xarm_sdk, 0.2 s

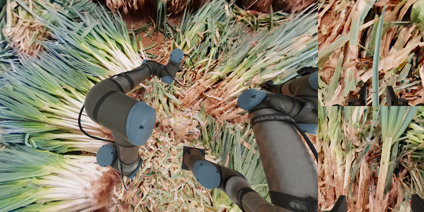R 470 -598 429, 24 -42 -87, -70 -70 15, 87. L 698 -56 221, 32 -2 -95, -6 -100 0, 30. Camera 219 -40 947, 20 10 -98, 14 -99 -7
right.set_servo_cartesian([470.3, -598.2, 428.9, 170.5, -27.6, -40.8])
right.set_gripper_position(849)
left.set_servo_cartesian([698.1, -56.2, 220.7, 179.8, -19.0, -3.2])
left.set_gripper_position(294)

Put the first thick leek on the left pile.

right.set_servo_cartesian([473.8, -601.2, 423.9, 171.6, -27.2, -41.3])
right.set_gripper_position(846)
left.set_servo_cartesian([698.2, -56.2, 220.8, 179.8, -19.0, -3.2])
left.set_gripper_position(296)
